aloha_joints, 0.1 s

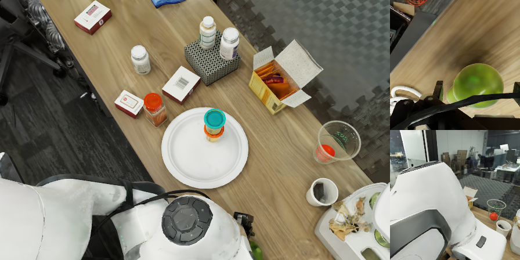R joints 1 27 -23 -128 -11 172 39, 577 -248 44, 25 -28 -93, 74 67 -1, 82. Camera 468 -210 833, 20 32 -93, 84 -54 0
[0.017, 0.469, -0.406, -2.232, -0.195, 3.000, 0.679, 1.00]

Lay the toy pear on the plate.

[-0.020, 0.504, -0.373, -2.196, -0.166, 3.008, 0.636, 0.95]
